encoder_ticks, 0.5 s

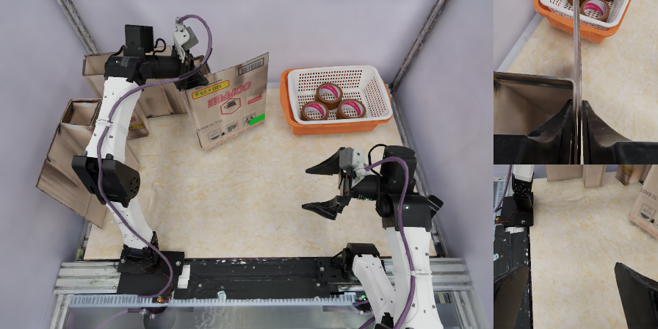R joints 0 39 53 -48 -79 -36, 132 -143 307, 15 98 -10, 99 -15 2, 87. L joints -6 107 122 -53 51 29, 443 141 345, 41 -83 -39, -89 -46 4, 8. Camera -176 -26 961, 49 5 -87, 5 -100 -3
2051,2487,2651,1500,1148,1637,87,1983,3264,3437,1447,2630,2381,8

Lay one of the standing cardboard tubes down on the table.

2051,2487,2651,1500,1148,1637,87,1984,3271,3455,1452,2642,2388,0
